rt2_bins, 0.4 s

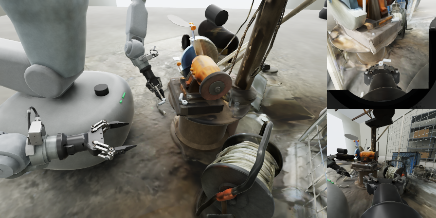R 313 -267 320, 87 47 -14, 47 -88 0, 96. L 357 156 167, 54 -32 -78, -55 -83 -4, 21. Camera 455 -611 699, -9 78 -62, 99 12 0

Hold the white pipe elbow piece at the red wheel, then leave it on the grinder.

0 128 128 128 128 128 128 0 129 78 188 117 112 150 255
